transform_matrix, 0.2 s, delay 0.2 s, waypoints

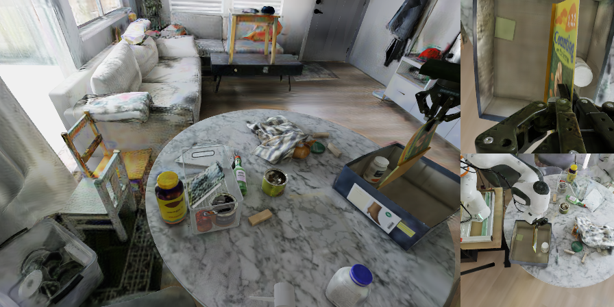R 430 -304 291, -6 2 -100, 100 -7 -6, 5. Camera 369 472 601, 59 -50 -63, -62 -78 5
matrix: 0.073 0.995 -0.060 0.430 0.997 -0.073 0.016 -0.304 0.011 -0.061 -0.998 0.291; gripper: 0.005

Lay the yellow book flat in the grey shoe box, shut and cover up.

matrix: 0.088 0.994 -0.059 0.419 0.996 -0.088 0.008 -0.307 0.003 -0.060 -0.998 0.247; gripper: 0.000
